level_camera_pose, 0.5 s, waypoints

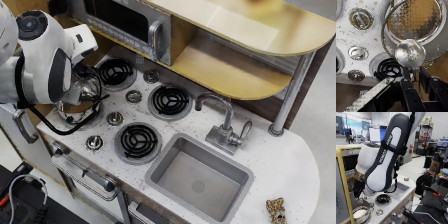R -233 853 678, 8 93 37, -95 -4 30, 17. Camera 990, 0 84 55, 100 0 0
R442713419508593537405496530017

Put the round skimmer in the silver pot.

R438726418506595530404497529000
